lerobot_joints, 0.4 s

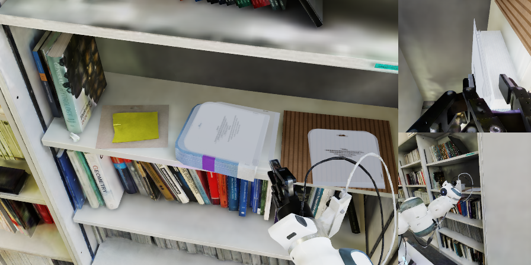R joints 85 -78 -84 -114 -128 180 -37, 675 -109 503, 95 32 -1, -1 0 -100, 33. Camera -5 -4 1354, 68 7 -73, 9 -100 -1
{"j1.pos": 84.9, "j2.pos": -77.8, "j3.pos": -84.2, "j4.pos": -113.6, "j5.pos": -127.8, "j6.pos": 180.1, "j7.pos": -37.1, "grip.pos": 40}

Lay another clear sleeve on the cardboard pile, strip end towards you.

{"j1.pos": 88.4, "j2.pos": -78.5, "j3.pos": -84.8, "j4.pos": -110.1, "j5.pos": -128.2, "j6.pos": 180.2, "j7.pos": -37.5, "grip.pos": 28}
